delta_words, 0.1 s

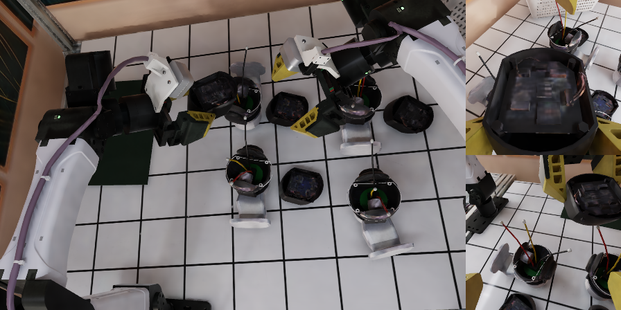R -38 622 346, -88 42 -24, -26 1 97, 91. L -186 637 367, 77 53 37, 44 -1 -90, 60. Camera 877, -19 91 38, 98 20 0

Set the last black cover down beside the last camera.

R right 0 open 1 L right 23 up 15 near 32 tipaway 1 cw 6 tipright 2 close 20
